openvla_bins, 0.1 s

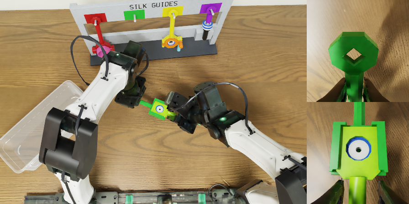R 64 37 849, -63 -3 78, 40 -87 29, 35. L -56 -6 867, 15 36 92, 38 -88 28, 14. Camera 904, 0 -32 -95

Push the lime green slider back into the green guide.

133 129 122 128 129 129 96 128 127 127 129 128 129 0
